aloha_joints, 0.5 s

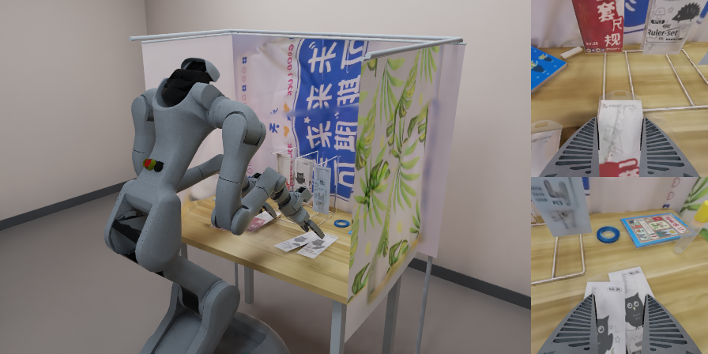R joints -70 4 -13 -126 23 -64 -43, 461 -174 38, 61 -17 -77, -19 -98 6, 80. L joints 62 7 20 -120 -36 59 44, 490 103 33, 64 1 -76, 1 -100 0, 72. Camera -992 -1146 915, 72 61 -34, 65 -76 0
[1.086, 0.116, 0.344, -2.092, -0.626, 1.034, 0.771, 0.60, -1.214, 0.062, -0.220, -2.200, 0.397, -1.112, -0.759, 0.67]

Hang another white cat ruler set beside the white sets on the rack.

[1.341, 0.299, 0.486, -2.216, -0.306, 0.478, 0.685, 0.56, -1.214, 0.062, -0.220, -2.200, 0.398, -1.112, -0.759, 0.66]
